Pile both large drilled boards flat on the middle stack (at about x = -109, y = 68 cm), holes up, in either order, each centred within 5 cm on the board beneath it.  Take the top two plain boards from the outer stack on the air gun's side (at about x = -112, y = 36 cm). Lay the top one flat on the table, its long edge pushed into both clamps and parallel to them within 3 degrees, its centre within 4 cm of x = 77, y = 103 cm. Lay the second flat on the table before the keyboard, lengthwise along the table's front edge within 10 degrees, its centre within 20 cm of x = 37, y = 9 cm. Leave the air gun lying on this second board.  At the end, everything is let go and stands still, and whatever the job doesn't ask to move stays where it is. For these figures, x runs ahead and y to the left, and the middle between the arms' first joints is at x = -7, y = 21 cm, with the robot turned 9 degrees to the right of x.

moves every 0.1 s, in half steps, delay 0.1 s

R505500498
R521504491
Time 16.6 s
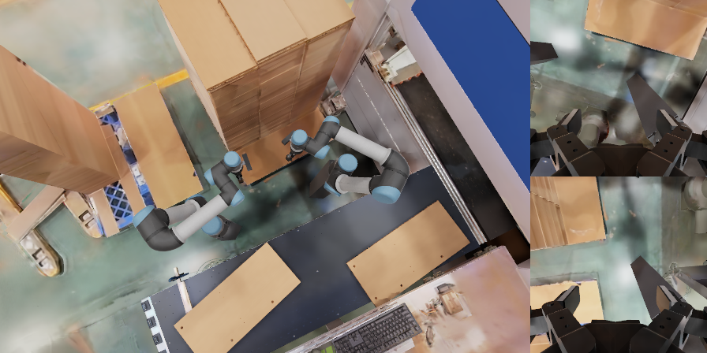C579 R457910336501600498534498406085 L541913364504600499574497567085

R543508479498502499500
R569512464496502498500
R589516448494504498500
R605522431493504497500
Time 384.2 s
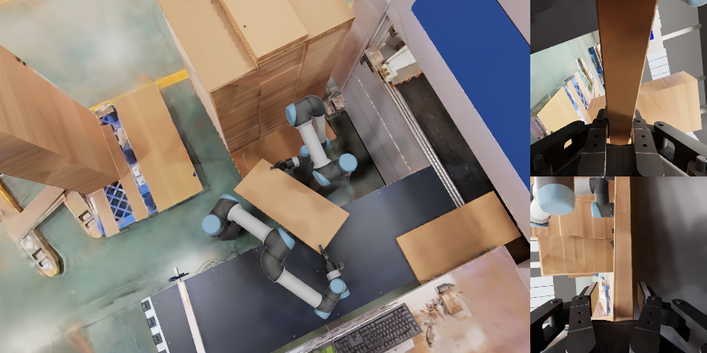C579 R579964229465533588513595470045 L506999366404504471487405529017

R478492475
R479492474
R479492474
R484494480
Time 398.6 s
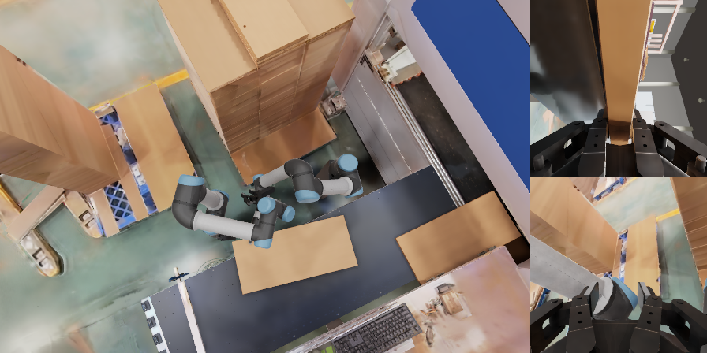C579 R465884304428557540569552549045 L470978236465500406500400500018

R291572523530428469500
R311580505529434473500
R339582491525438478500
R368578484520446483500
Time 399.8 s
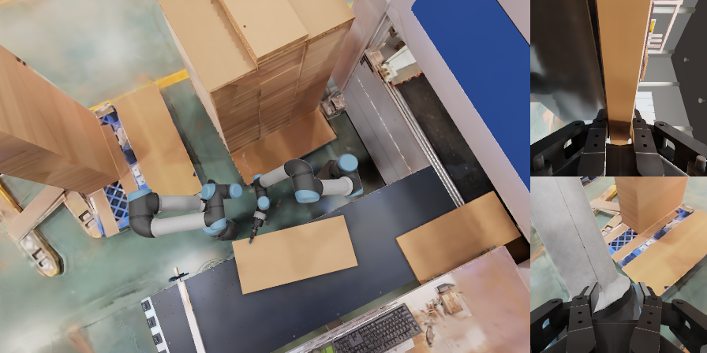C579 R407910305430571505522515596045 L470978236465500406500400500018

hold
R499502502501496503500
R498502504503492503500
R495502507504486506500
R494504508504482506500
R491506511505476509500
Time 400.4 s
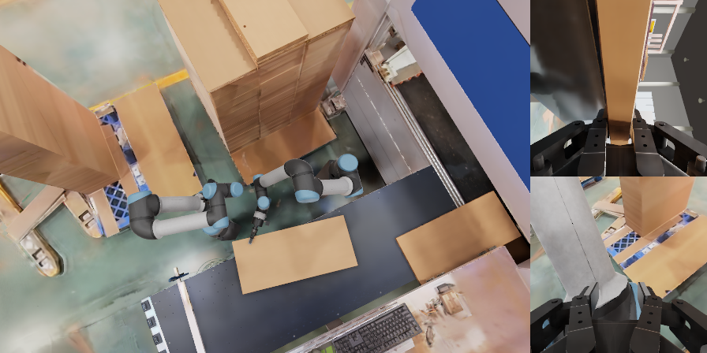C579 R407910306428569502516514598045 L470978236465500406500400500018

R488508514504472510500
R482510518505468513500
R476514520505464515500
R469518522505460515500
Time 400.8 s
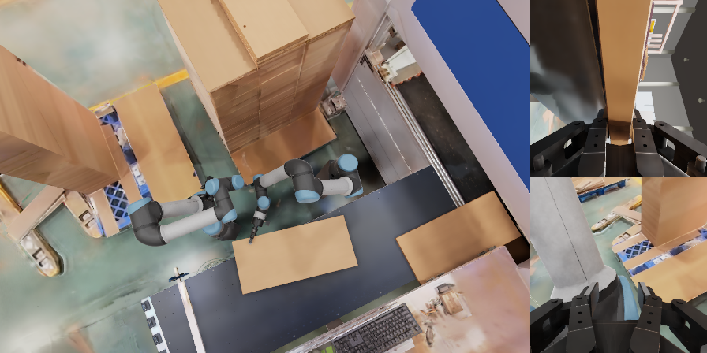C579 R405911308425565492500512599045 L470978236465500406500400500018

R459522524502458516500
R451528525501456518500
R441532523500454520500
R430536518499452519500
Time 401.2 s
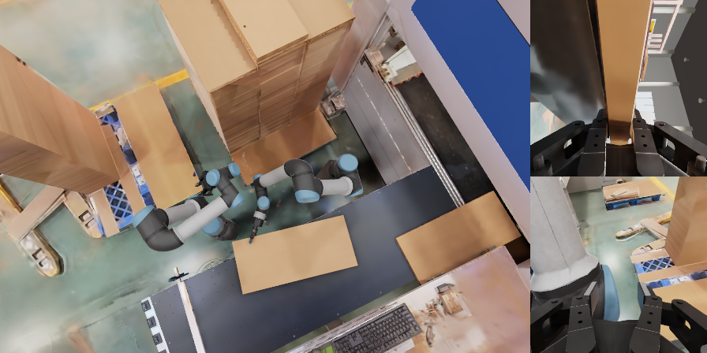C579 R397916313423557471470508595045 L470978236465500406500400500018

R418542514496450520500
R407548504494450519500
R398552494491448520500
R391556480490448518500
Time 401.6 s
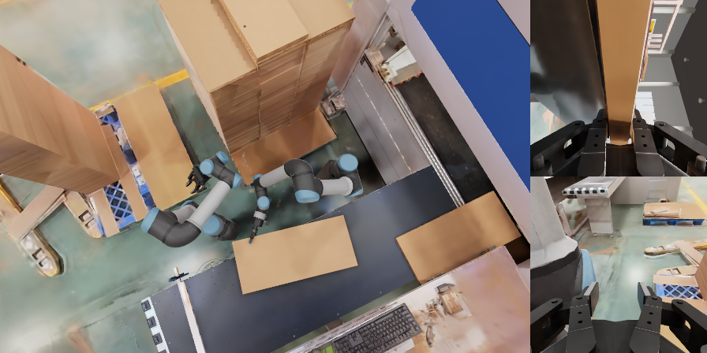C579 R384923315428547449444505583045 L470978236465500406500400500018

R385560465489448517500
R381564448489448515500
R380568430488448514500
R385572413484448513500
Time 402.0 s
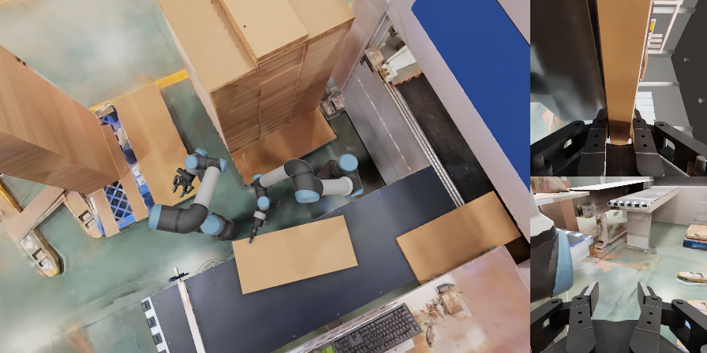C579 R363934309445536425420502560045 L470978236465500406500400500018

R392574396483450510500
R402576381484452508500
R415576367484452506500
R430576356483454504500
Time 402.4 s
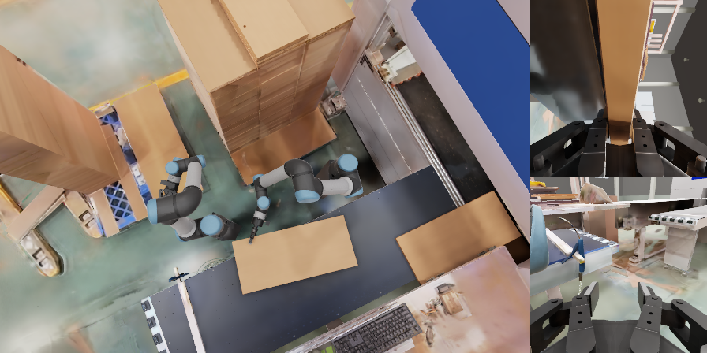C579 R341949288474523406404501527045 L470978236465500406500400500018

R445576347484454502500
R464574344485458500500
R481572343486458498500
R497568347486462498500
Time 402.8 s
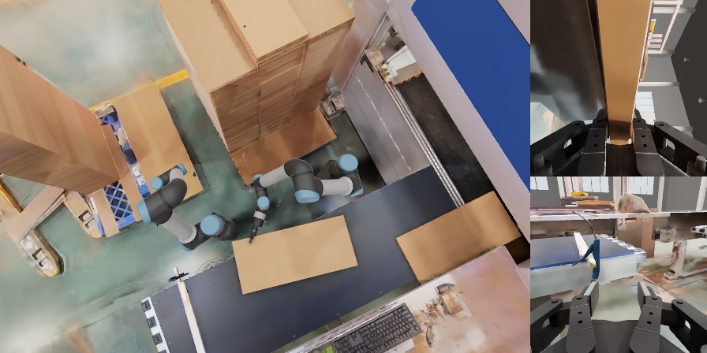C579 R332961264498515401400501502045 L470978236465500406500400500018

R509564354488464497500
R520560365488468497500
R530554376491470496500
R535550391493474495500
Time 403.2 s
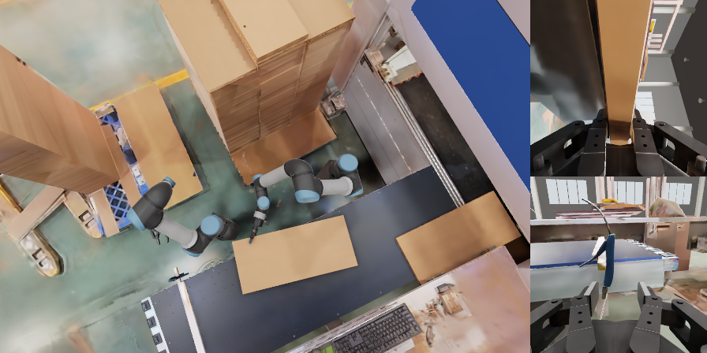C579 R334974234524505403403502476045 L470978236465500406500400500018

R538542405495478496500
R535536421495482496500
R533528438494484498500
R525520456497488497500
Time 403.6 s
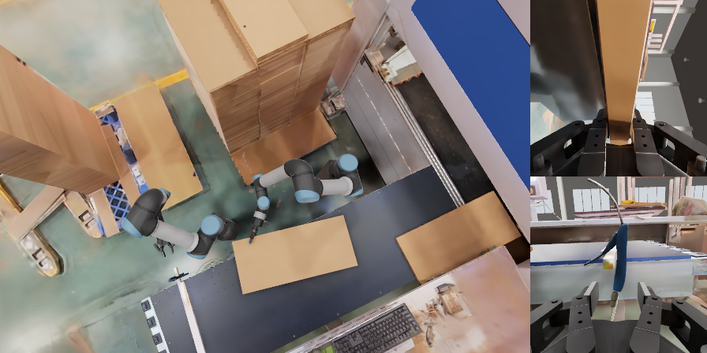C579 R340982217537501407407503463045 L470978236465500406500400500018

R515512474498492499500
R505506489
hold
hold
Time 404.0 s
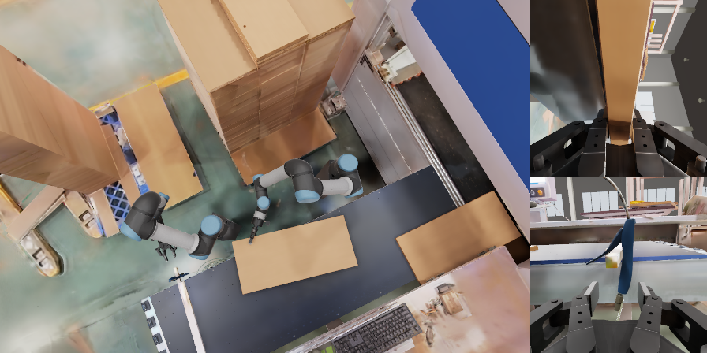C579 R343984212541500409409503459045 L470978236465500406500400500018

hold
hold
R502506490502500496510 L500500500500500500522
R505510478503498493510 L500500500500500500522
R506514470504498491509 L500500500500500500522
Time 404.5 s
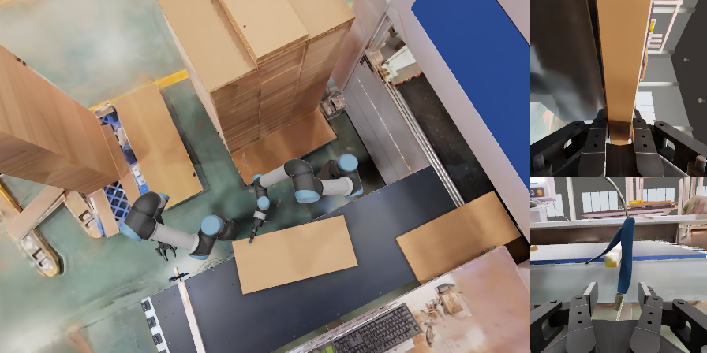C579 R343984212541500409409505459050 L470978236465500406500400500023

R506512470504496491500 L502502501500500500512
R505512472504496491500 L503506499
R506510476504496491500 L503506499
R508510475506498492500 L501506509
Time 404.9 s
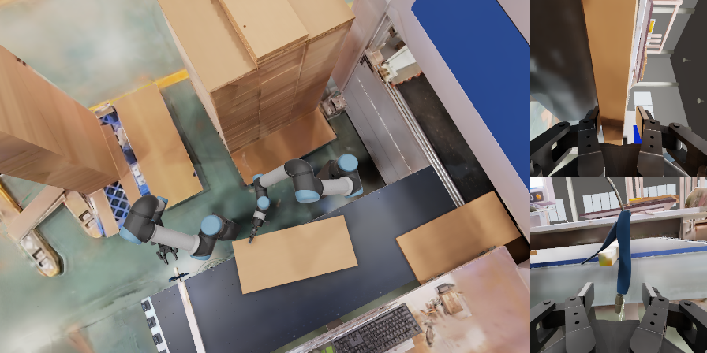C579 R344986207543500410410510457055 L470977236465499406501400500040

R509510473506498492500 L497506518
R511510470506498492500 L494506524
R508510471504496491500 L494504524
R511508470504496491500 L494504524
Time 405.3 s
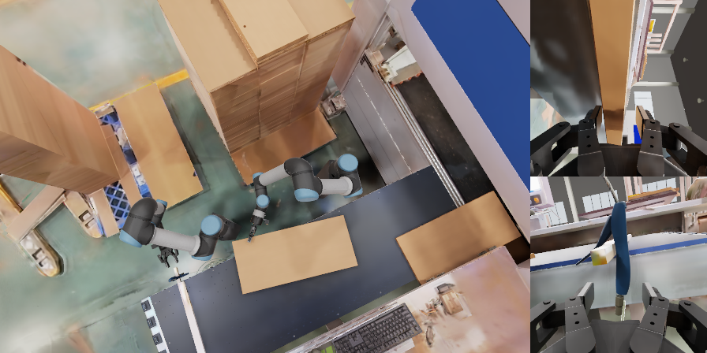C579 R346988201545500411412517456055 L469977239465499406501400500040

R508508475504496491500 L495504522
R511506474502498494500 L493504517505500498500
R509506473502500496500 L492502514508498497500
R512504470502500496500 L490500513510498496500
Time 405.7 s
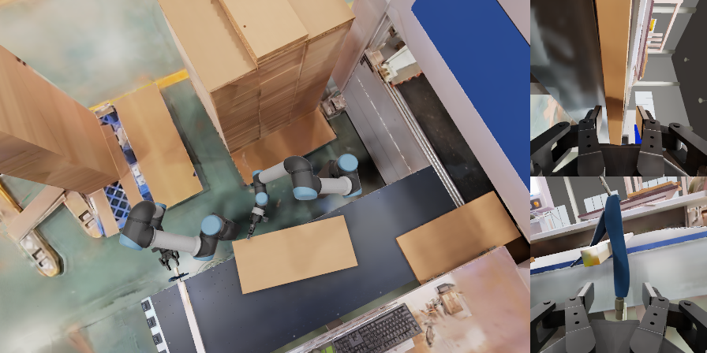C579 R347990197547500411414522455055 L467978243465501406500400499040

R512504470 L492500514510498496500
R515506469502498496500 L490502513510498496500
R511506474 L493502512508498497500
R513504475 L492502510510498496500
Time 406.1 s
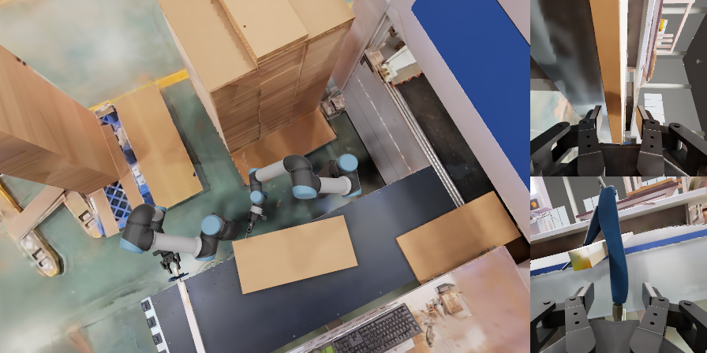C579 R349991192547500412414523455055 L466977245466507406498400493040

R513502475 L492504508512498496500
R517502470 L489502506515498495500
R515502469 L489506506513498495500
R515500469 L489506506514498493500
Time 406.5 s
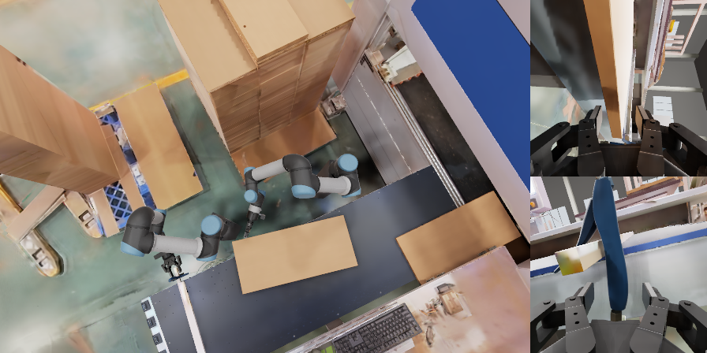C579 R351991187547500412414524454055 L464976246468514406496401486040

R513500475 L491510505511498494500
R508500486501500498460 L485508505516496494500
R503500497501500498460 L479506504523496492500
R502500501501500498460 L474504504525496491500
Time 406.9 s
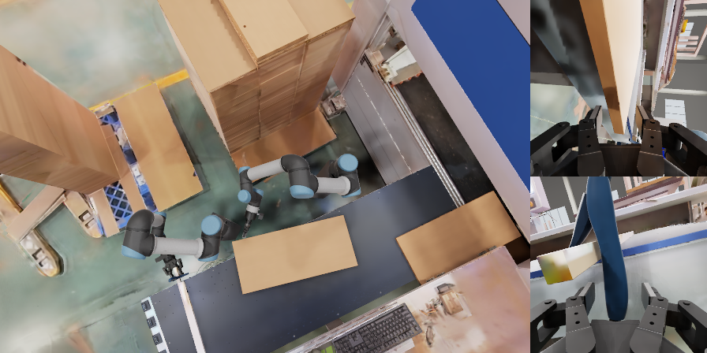C579 R354991182547500412414524454053 L461976247470523407493403478040

R502500501500500500462 L488508504516498494460
R500500500500500500475 L498510499504498495460
R500500500500500500475 L506512496499500497463
R500500500500500500475 L505512498501500498479
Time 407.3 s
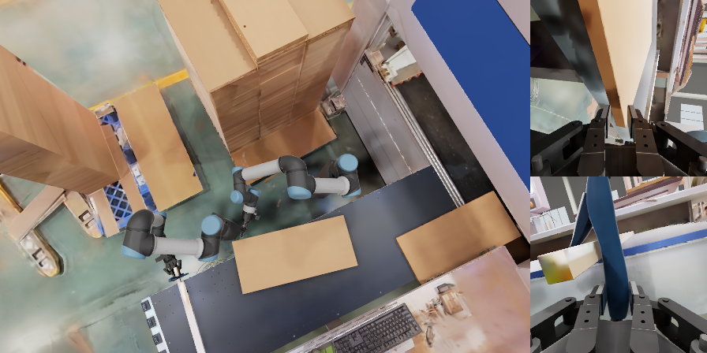C579 R354991183547500412415525454025 L458975248472534410491406468013

L505512498501500498495
L505508498
L503506497
L503504499
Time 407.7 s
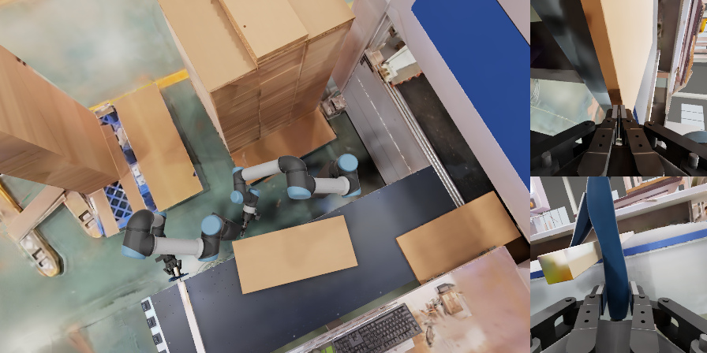C579 R354991183547500412415525454025 L458976248472534410490406467001

L503504499
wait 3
L502500490
L506500481
L506500476
L504500480
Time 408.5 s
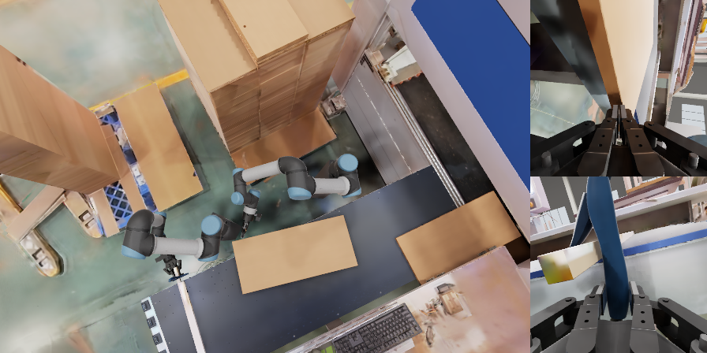C579 R354991183547500412414525454025 L459977246473534410490406467001

L503496482
L505496478
L507496473
L508496466500496500499
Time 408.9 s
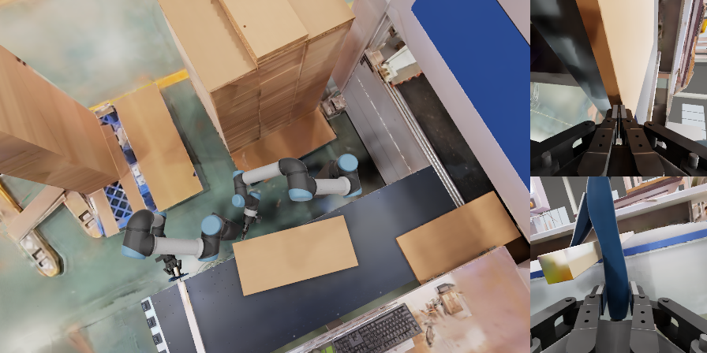C579 R354991183547500412414525454025 L459977243472534410490406467001

L507496464
L507496464500494500499
L508496464500494500499
L508498464500494500499
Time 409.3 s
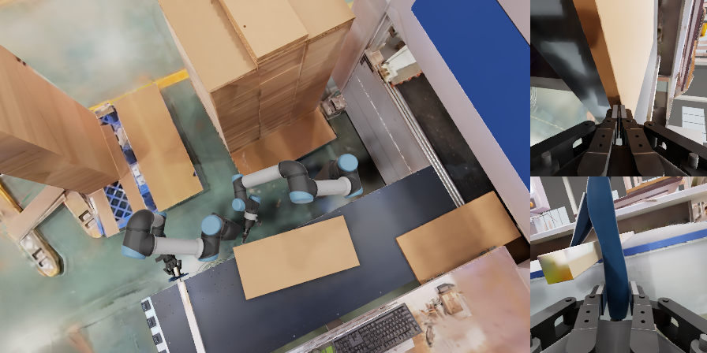C579 R354991183547500412414525454025 L460977236475534410490406467001

L508498466500494500499
L506500466
L506500466500494500499
L508500464
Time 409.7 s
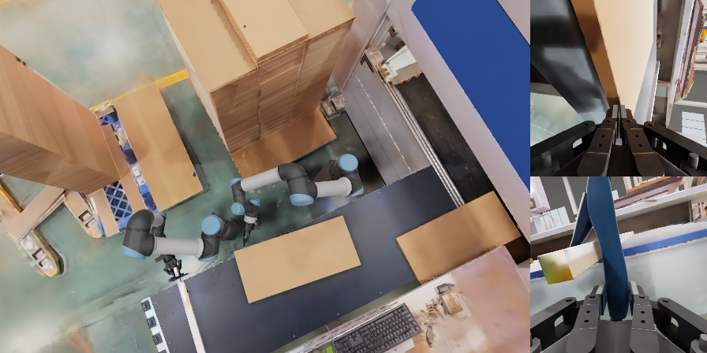C579 R354991183547500412414525454025 L461976231477534409491406467001

L508500464500494500499
L508500464500494500499
L507500464500494500499
L508500464499494502499
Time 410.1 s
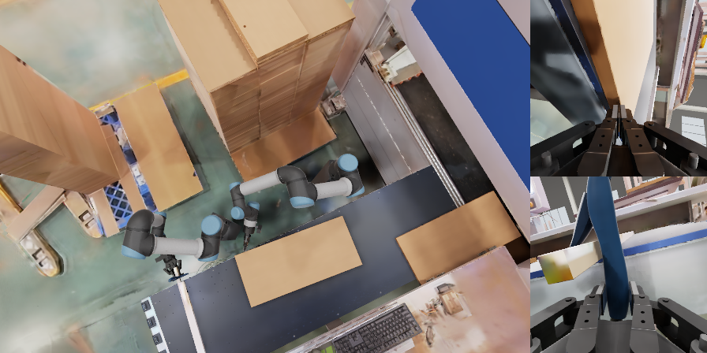C579 R354991183547500412414525454025 L462976225480535408492406466001

L502494486
L498488506
L493486517
L493480512
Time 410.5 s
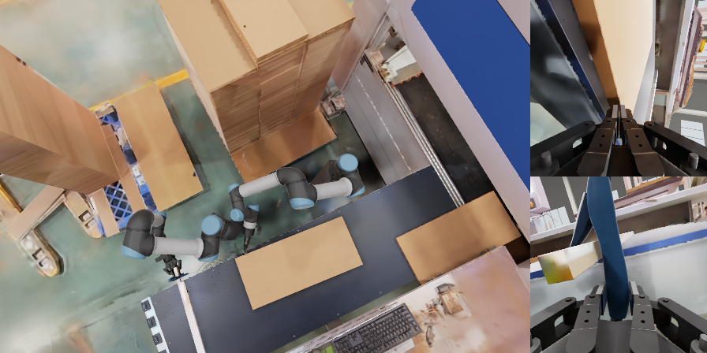C579 R354991183547500412414525454025 L463976223482534408494406466001

L492472508
L495470507
L493468506
L492470508
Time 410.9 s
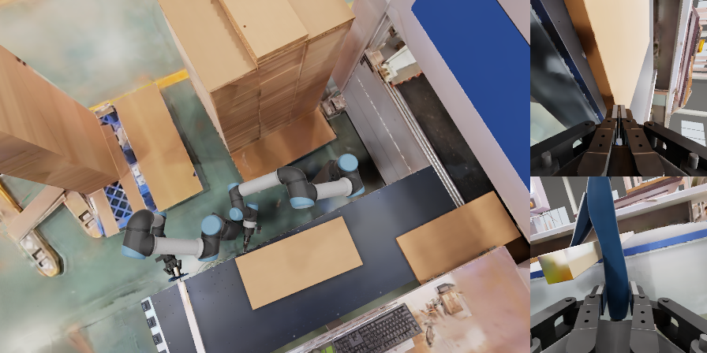C579 R354991183547500412414525454025 L463973224483534408493406466001

L492472508
L492472508
L493474506
L493474506
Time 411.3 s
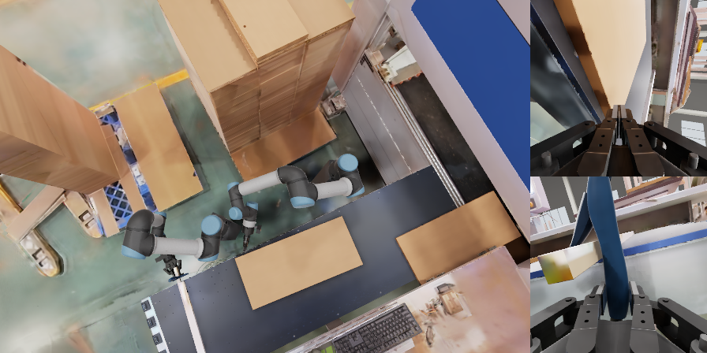C579 R354991183547500412414525454025 L462970224483535408493406466001

L493476506
L493476506
L493478506
L493478506
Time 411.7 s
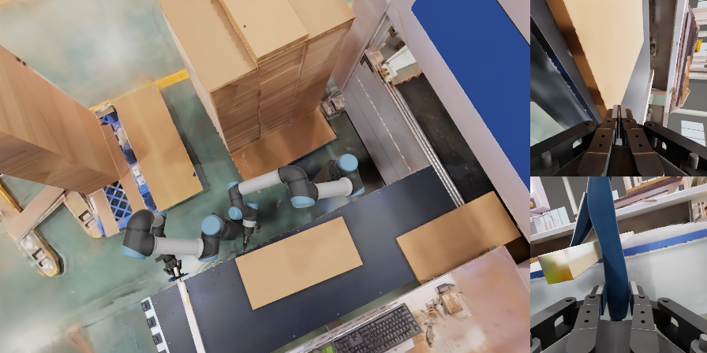C579 R354991183547500412414525454025 L462968225483535408493406466001

L491480505
L491480505
L493480506
L493482506
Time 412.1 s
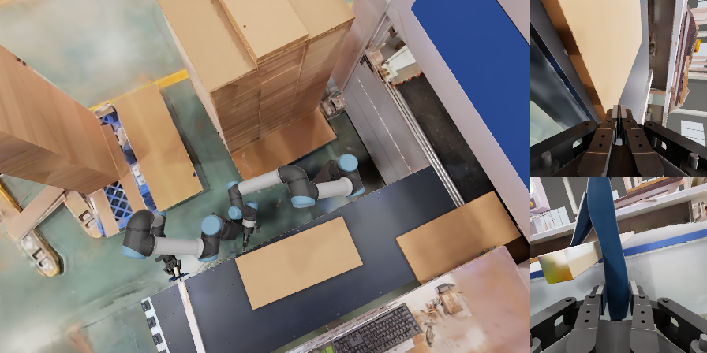C579 R354991183547500412414525454025 L462967225483535408493406466001

L493482506
L493484506
L494484504
L494482504
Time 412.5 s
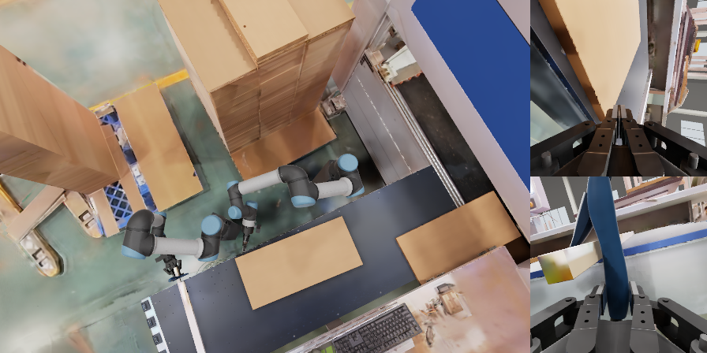C579 R354991183547500412414525454025 L462966225483534408493406466001

L494482504
L496482505
L493482506
L493482506
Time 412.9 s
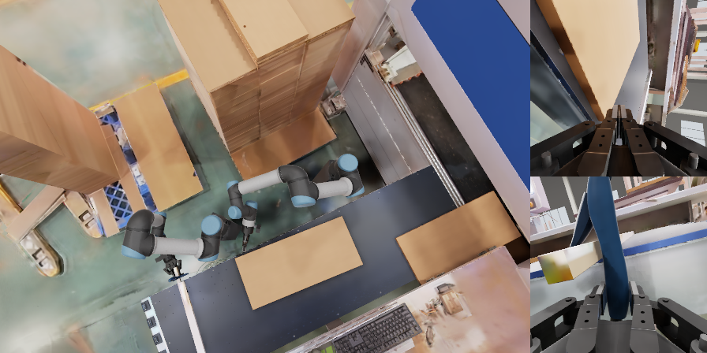C579 R354991183547500412414525454025 L462965225483535408493406466001

L494484504
L496486505
L496488505
L496488505
L495488502
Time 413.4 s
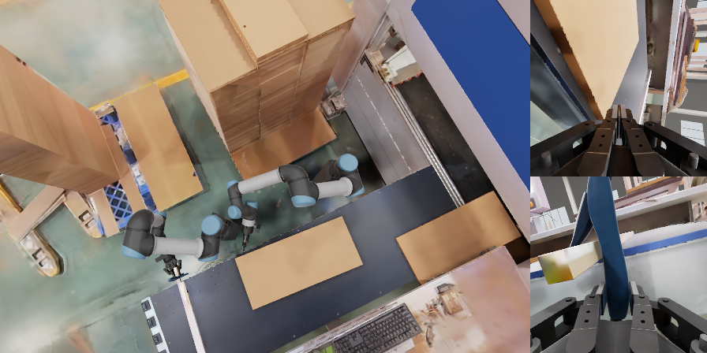C579 R354991183547500412414525454025 L462964226483534408493406466001

L497492503
L497496501
hold
hold
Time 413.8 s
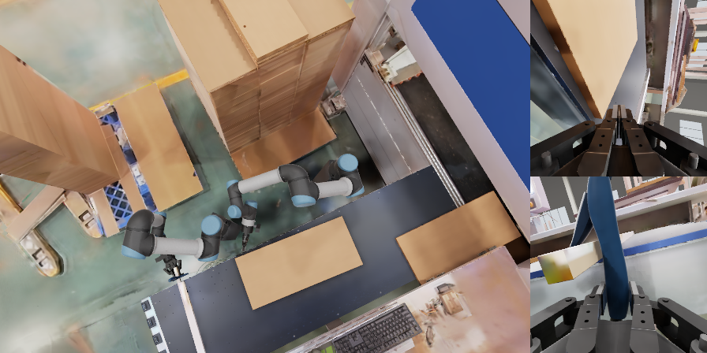C579 R354991183547500412414525454025 L461963226482534408494406466001

L505494509
L520476530
L544454560503500499499
L571432588
L599416606504498500499
